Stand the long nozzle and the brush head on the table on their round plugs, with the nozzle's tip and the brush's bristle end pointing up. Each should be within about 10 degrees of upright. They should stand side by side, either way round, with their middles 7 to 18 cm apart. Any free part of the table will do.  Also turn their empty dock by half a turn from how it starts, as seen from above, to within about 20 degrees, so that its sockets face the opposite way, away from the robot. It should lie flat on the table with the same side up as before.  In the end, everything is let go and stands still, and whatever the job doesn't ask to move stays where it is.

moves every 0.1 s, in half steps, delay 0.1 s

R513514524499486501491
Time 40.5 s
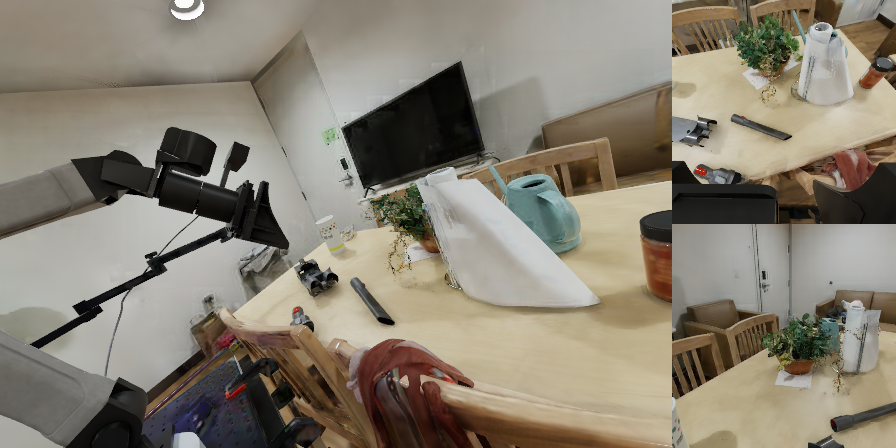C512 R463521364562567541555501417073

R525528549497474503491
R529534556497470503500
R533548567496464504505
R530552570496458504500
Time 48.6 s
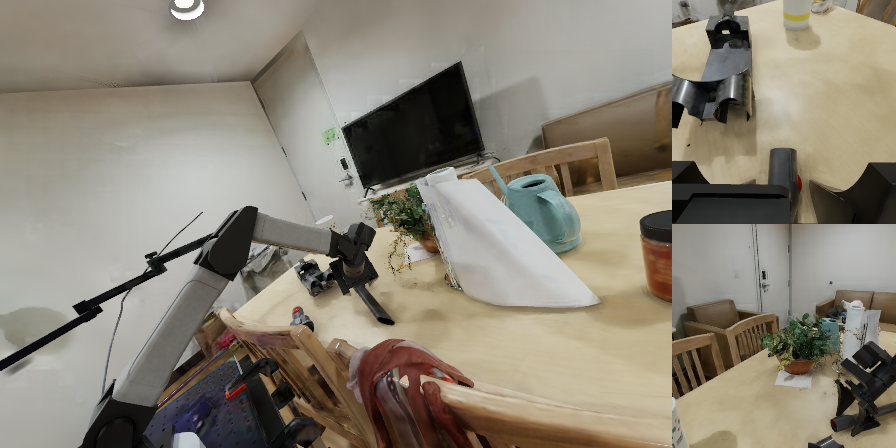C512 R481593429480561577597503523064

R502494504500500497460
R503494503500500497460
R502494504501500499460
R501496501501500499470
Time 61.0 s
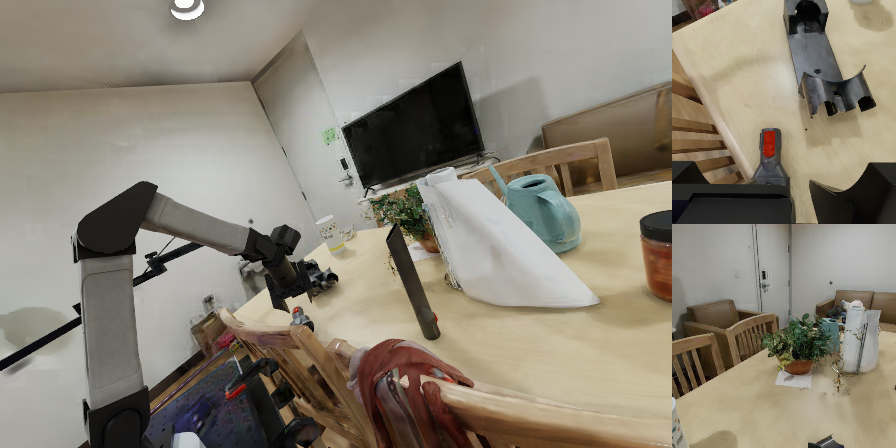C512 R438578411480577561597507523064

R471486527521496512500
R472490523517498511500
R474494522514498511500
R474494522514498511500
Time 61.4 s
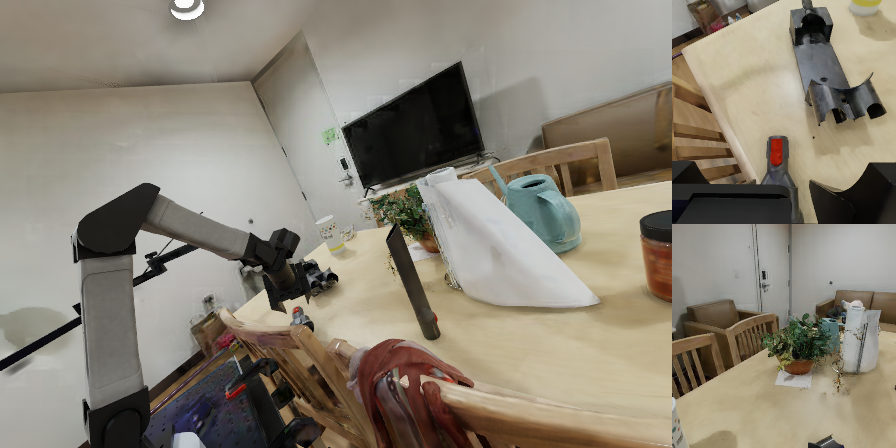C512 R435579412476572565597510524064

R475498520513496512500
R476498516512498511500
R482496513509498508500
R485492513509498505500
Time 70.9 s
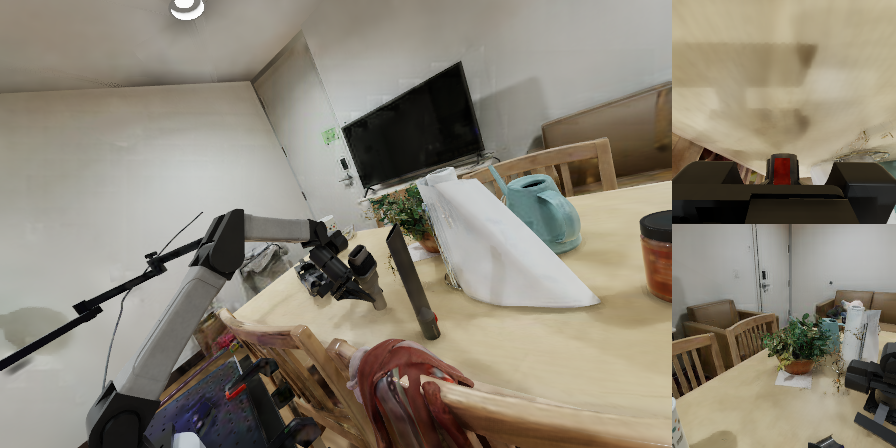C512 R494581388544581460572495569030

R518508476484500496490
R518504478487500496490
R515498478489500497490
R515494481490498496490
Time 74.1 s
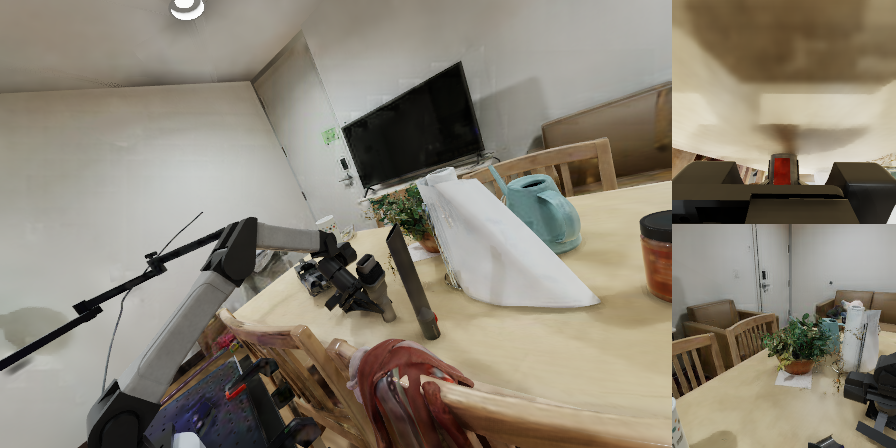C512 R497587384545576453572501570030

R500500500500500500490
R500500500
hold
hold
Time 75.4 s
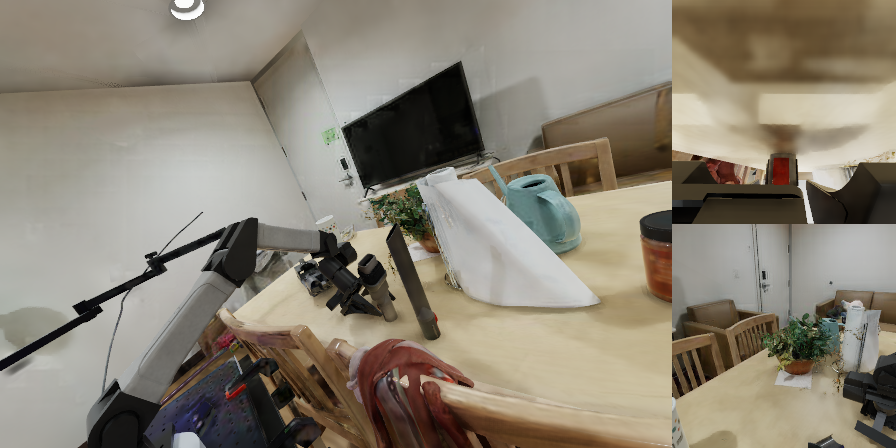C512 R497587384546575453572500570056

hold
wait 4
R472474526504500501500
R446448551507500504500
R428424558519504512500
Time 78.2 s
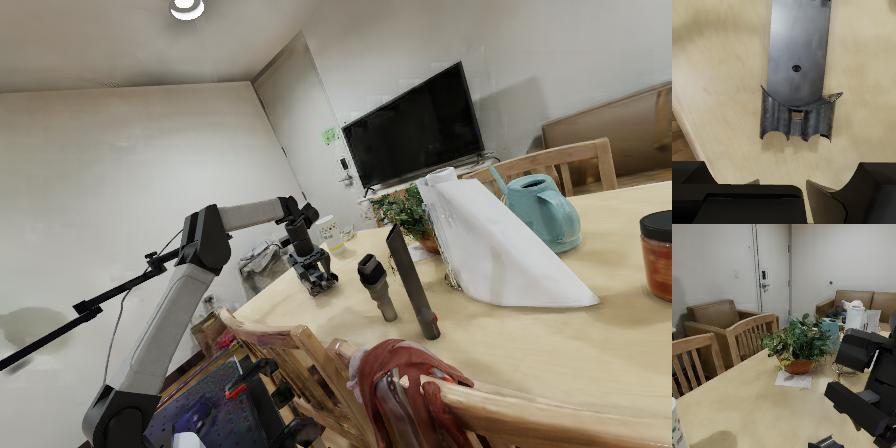C512 R456575427487596526590500544056

R464470552526508511500
R470468543523506508500
R475462540521506507500
R477460539521506504500
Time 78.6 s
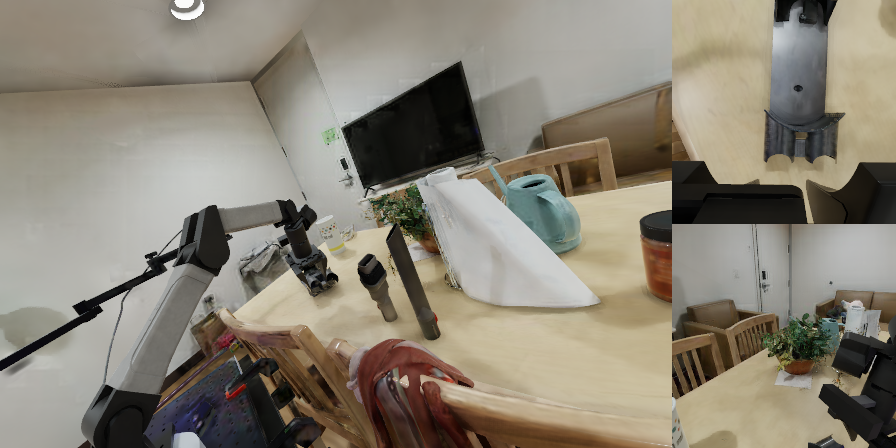C512 R451576432483593532591503541056

R477460536520506505500
R477460536520504505500
R478456534520504502500
R482456530518504501500
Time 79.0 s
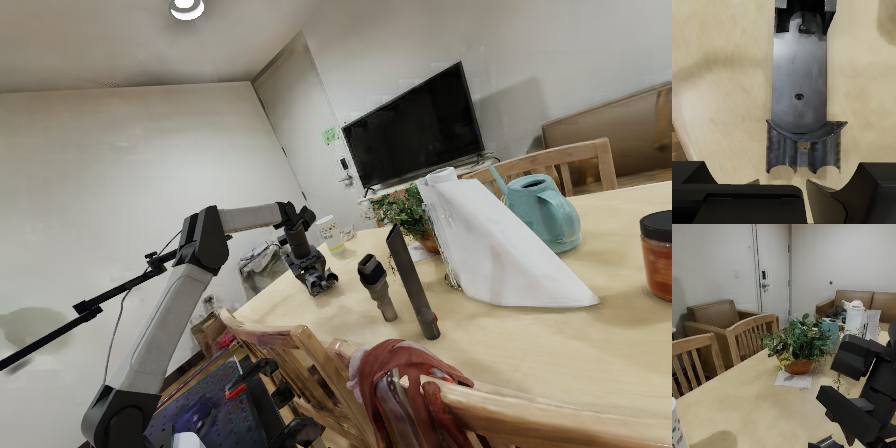C512 R449577435481592535592504540056

R485456524516502501500
R489452523516502501500
R492450523517502500500
R493450521516502498500
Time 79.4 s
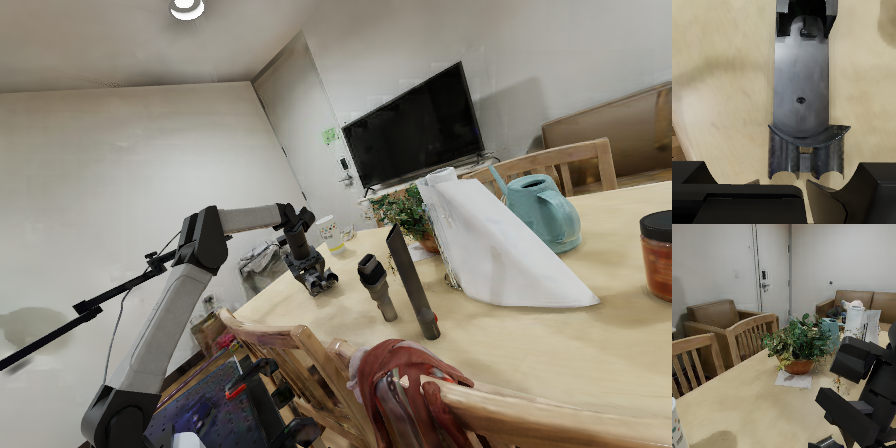C512 R448577435480591536592505539056

R493450521516502498500
R495454520513502498500
R495468514510500498500
R496488507
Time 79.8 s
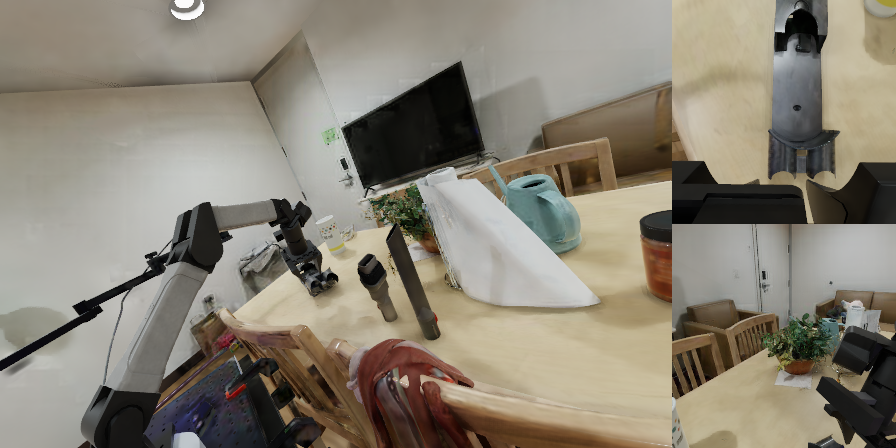C512 R448572438481589541592501539056

R497504500
R498512493
R498514493
R498512493
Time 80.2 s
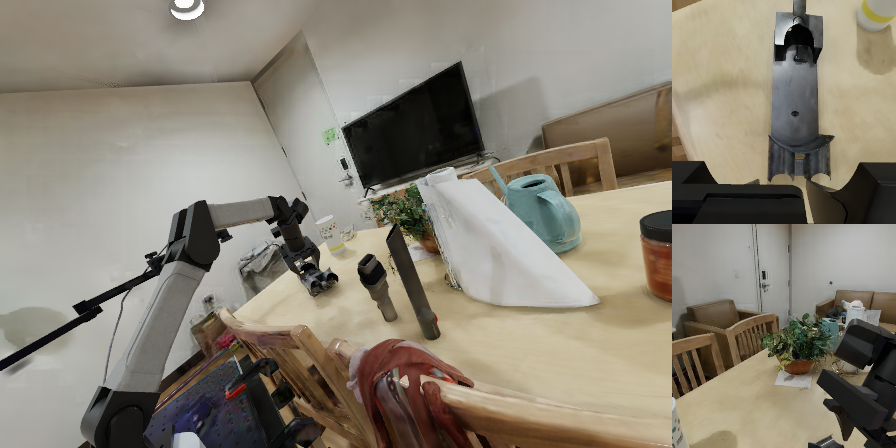C512 R448570439482588543592500539056

R501508496
R500506497
R500508497
R500506497
R500506497
R500506497
R500506497
R501506499
R501506499
R501506499
R501506499
R500506497
R499524501
R496540507499502501500
R496540507
R496550510
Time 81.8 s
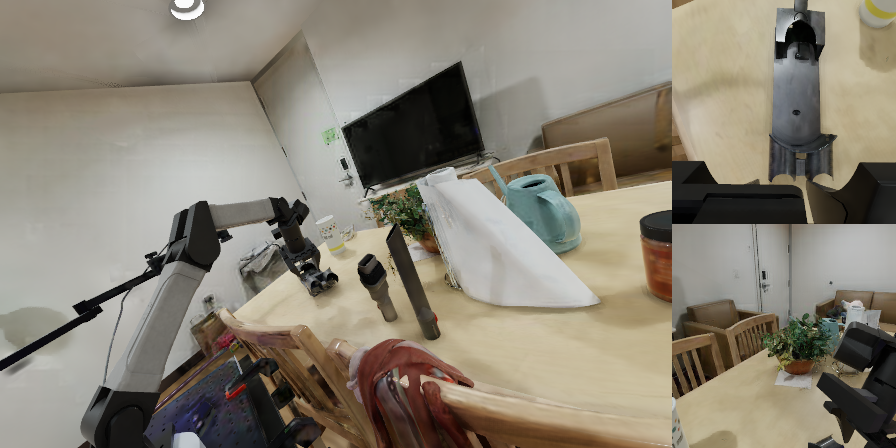C512 R447572439481588543592501539056

R495550511
R497546514
R499536513
R499532513
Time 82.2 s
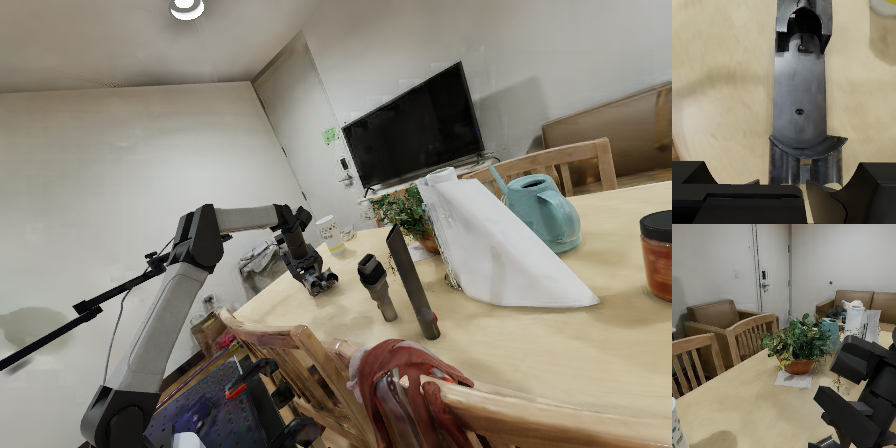C512 R446577439480589541592502539056

R500530511
R499532510
R497536509
R499536507
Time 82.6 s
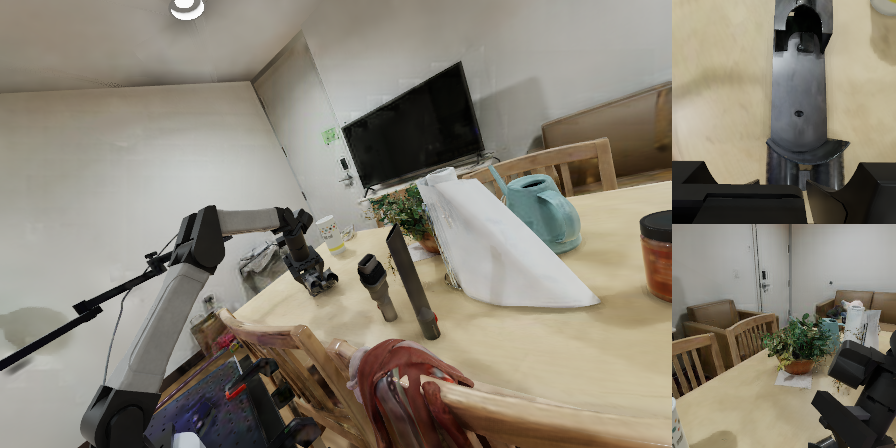C512 R447579440481589542592502539056

R499536507
R499528507
R499522507
R500518506
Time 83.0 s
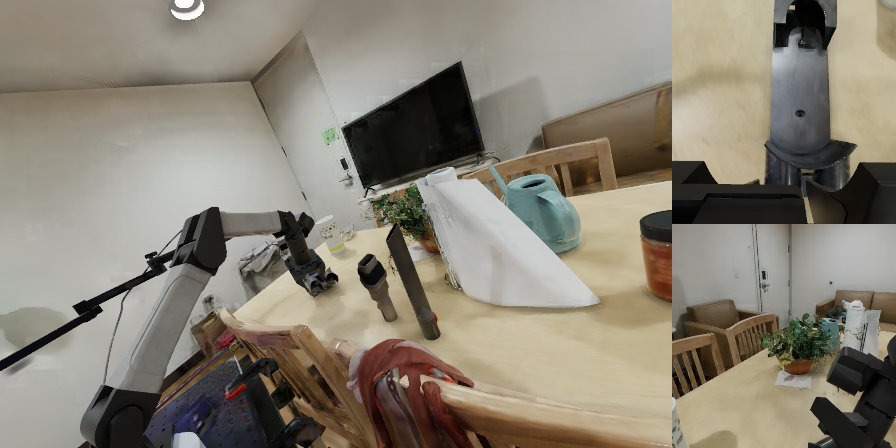C512 R446582440480589542592502539056

R500516506
R499516504
R499516504
R499514501
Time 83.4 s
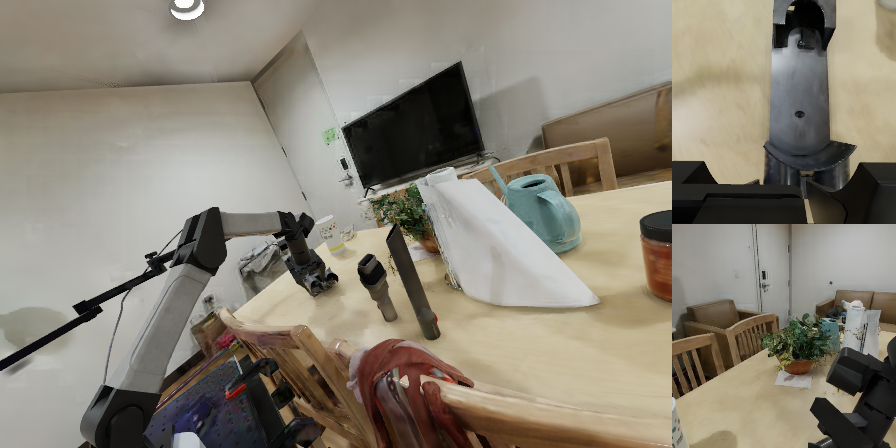C512 R446583441481588542592502539056

R499510501
R501504501
hold
hold
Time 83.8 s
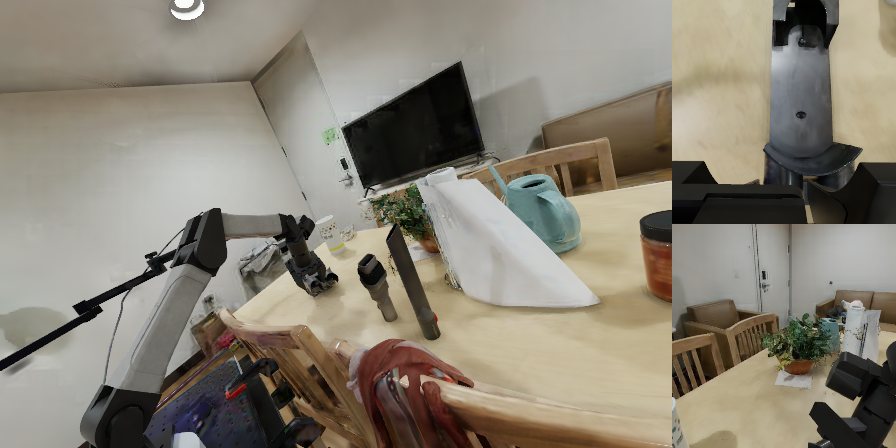C512 R446584441481588543592502538056

hold
hold
R501500499499502499460
R501500499500500500460
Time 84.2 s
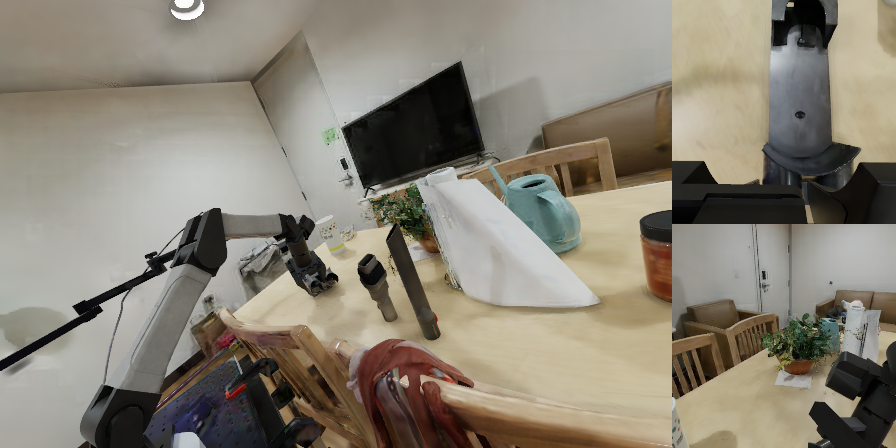C512 R446584441481588543592501538050

R500498500500500500460
R500500500500500500460
R501500499500500500460
R501500499500500500460
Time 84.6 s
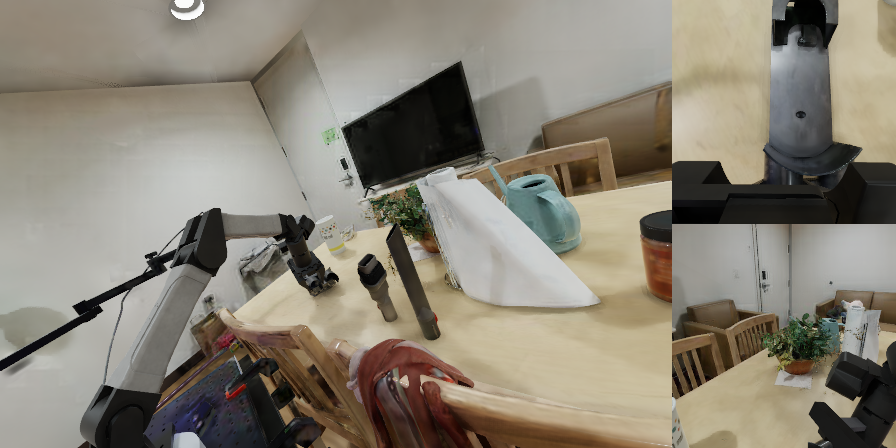C512 R446584441481589543593501538043

R512482481500494500490
R525464463500486500490
R536466440500478500490
R545466418499470501490
R554466400497468500490
R556466396497464500490
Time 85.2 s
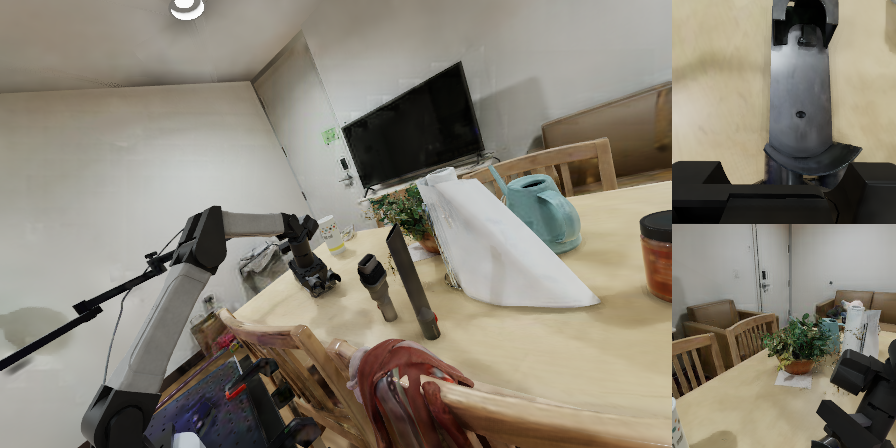C512 R450584436478588541589501546043

R547466396499462501490
R539466399499460501490
R533464399500458503490
R530464399500456503490
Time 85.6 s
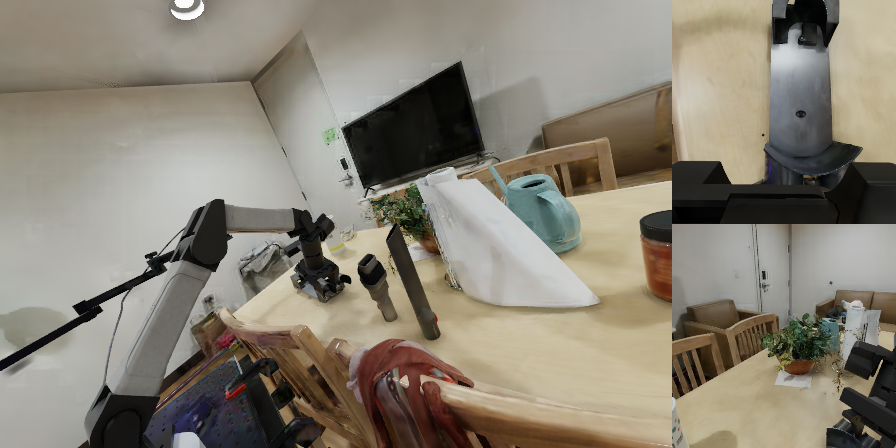C512 R460584422472589537580500560042

R517464422500466503490
R514466428500468503490
R511466433500470503490
R513466432502470504490
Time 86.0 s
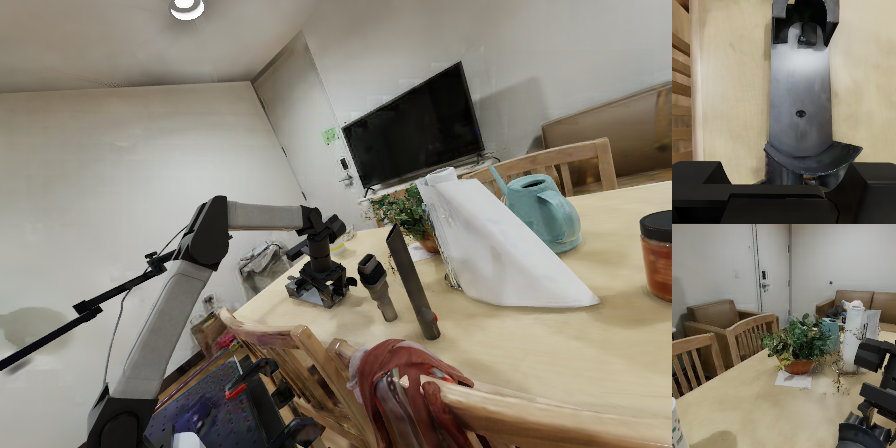C512 R464585414468589533571500571042

R509466442500478506490
R507472452502480504490
R503478462502484504490
R499482466502484504490
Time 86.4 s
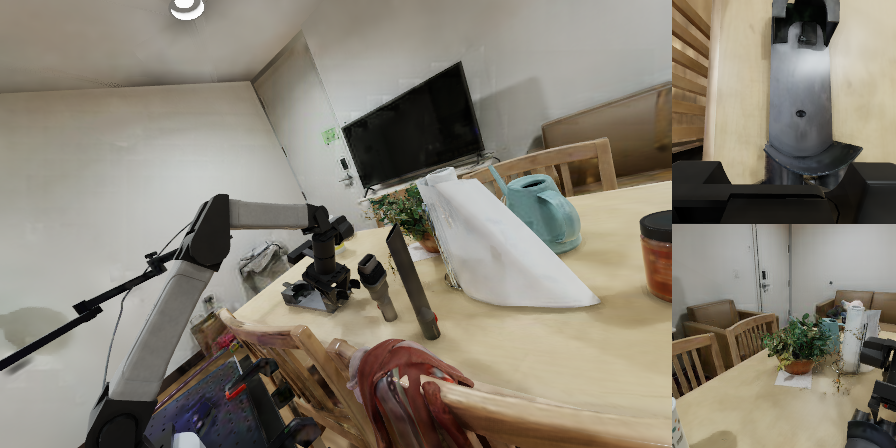C512 R467585408466589530565500576042

R501486467502486504490
R501488465500488506490
R502492460499490507490
R503496459497490506490
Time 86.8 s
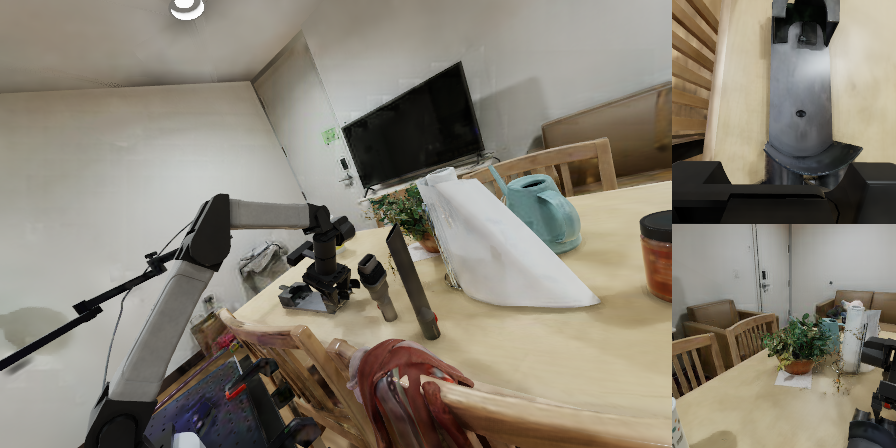C512 R468585407465589529561498579042

R503498459497490506490
R501498465497492506490
R498498468496494507490
R497498469496496507490
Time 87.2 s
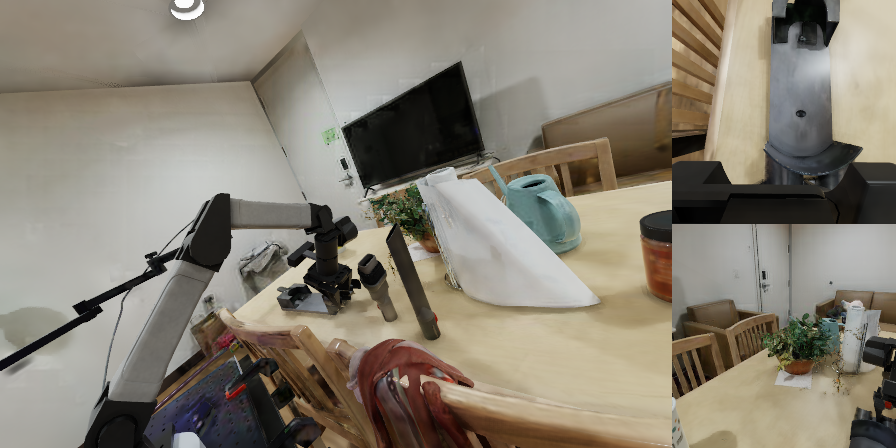C512 R469585406464589529558497581042

R497498469496498507490
R497498469495498509490
R497498469495498509490
R495498470496498507490
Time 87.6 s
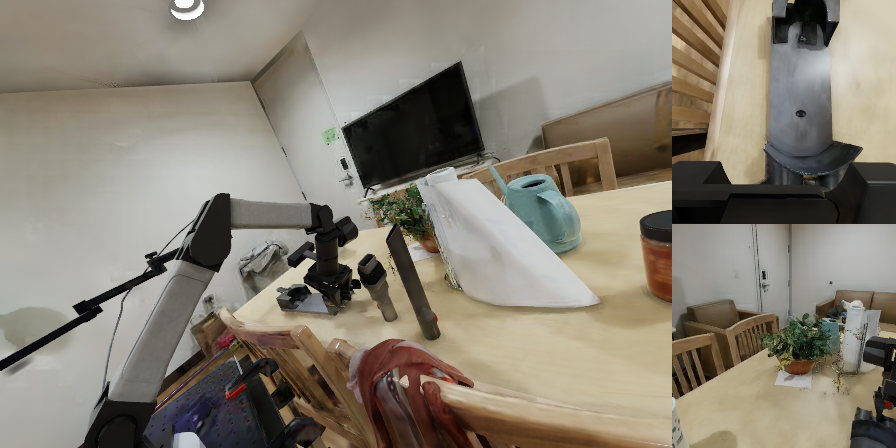C512 R469585405463589529558497582042

R493498482497498506490
R490496496
R490496502
R489496503
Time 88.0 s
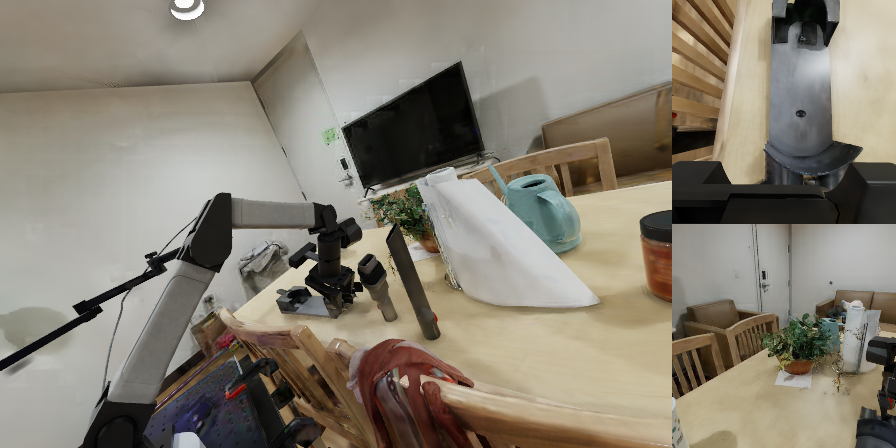C512 R470585402462588527557500582042

R489496503
R490496502499500501515
R490496502499500501515
R490496502499500501515
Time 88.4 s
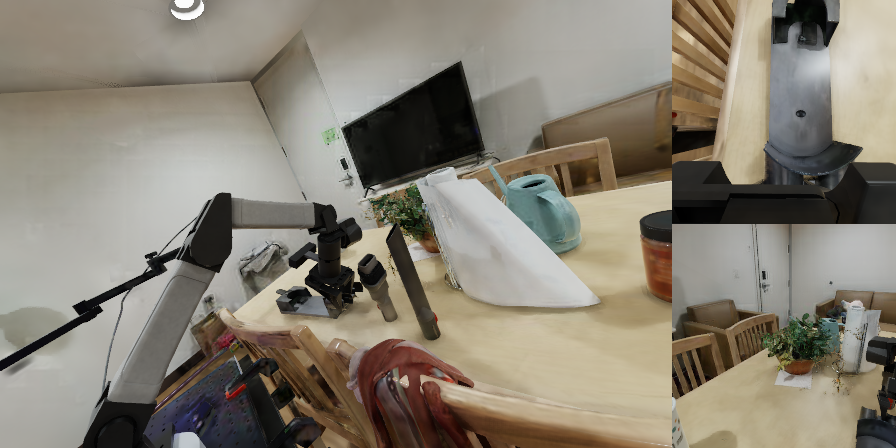C512 R469585401461588527557500582048

R496496504
R506494511
R509494511
R509494511
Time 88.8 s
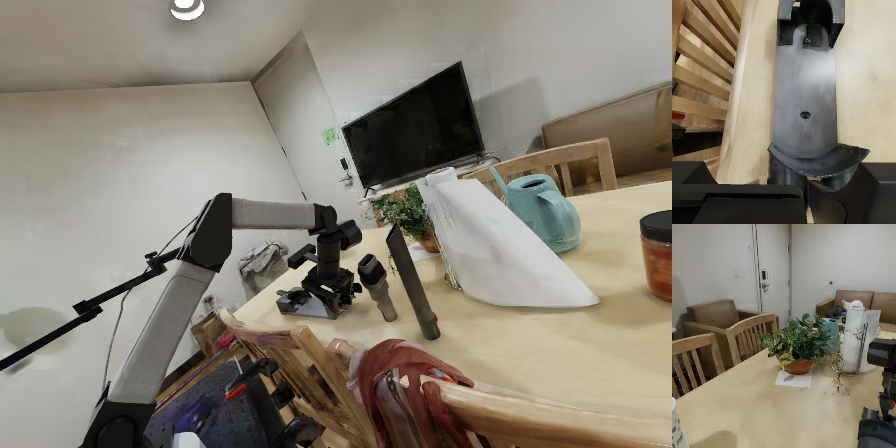C512 R468585400460588525557503582056

R507494510
R516450504
R523406500
R507386515493508485500
R485384530482512475500
R455410532474520469500
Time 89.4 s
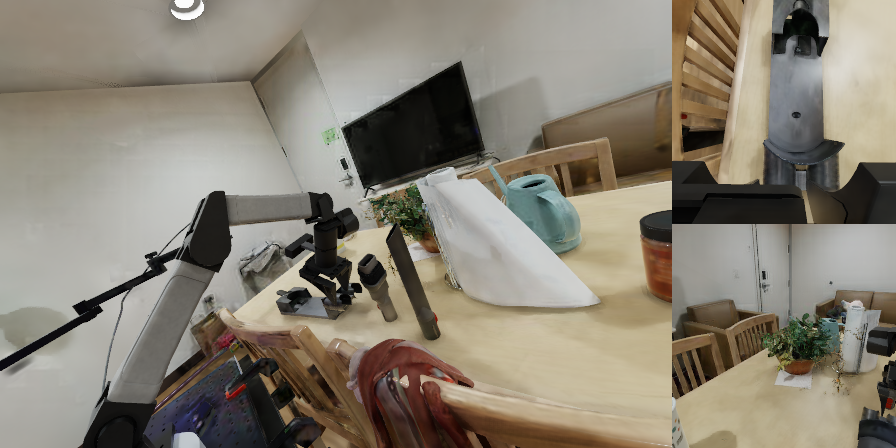C512 R470576402463589525559501581056

R436428544471522467500
R454448531477522472500
R462468522478528471500
R465480519478532468500
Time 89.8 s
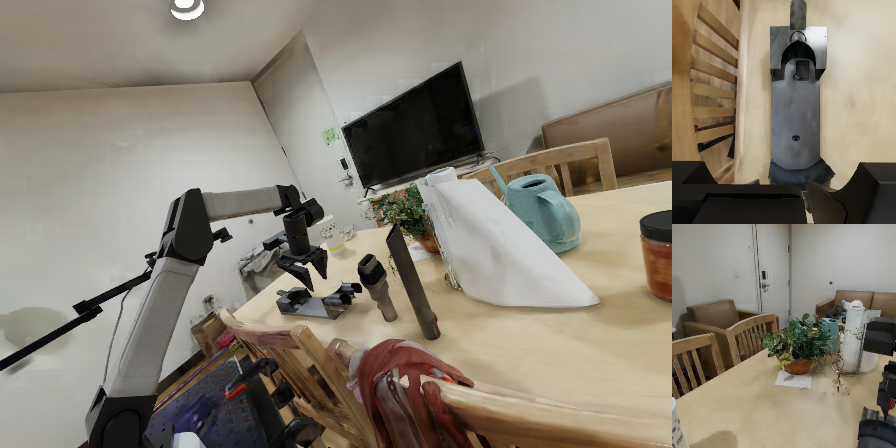C512 R457568410474595515561505579056

R475480515482530469500
R462484528485528464500
R453486538488528461500
R467488532494526463500
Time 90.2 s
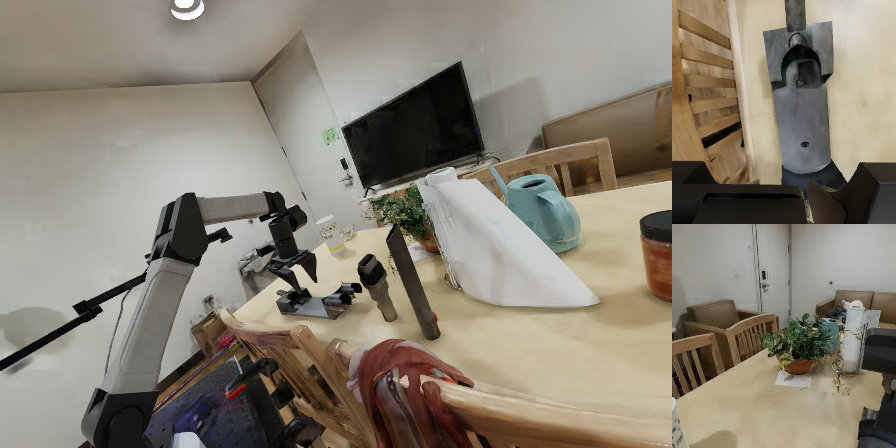C512 R448568412486599503570507571056

R489488523497566475500
R514490511501610484500
R531490505503646489500
R528500497498662496500
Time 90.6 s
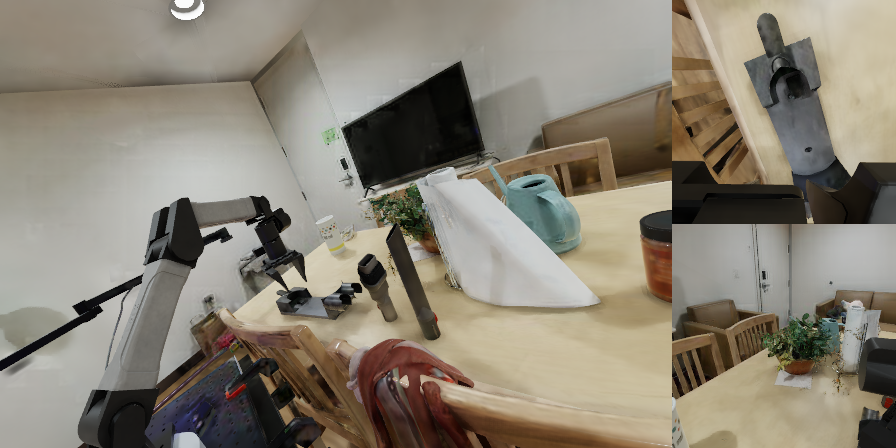C512 R443565418498600506591499541056

R515510484494670503500
R505514480493672507500
R498512482493672510500
R501508490495672509500
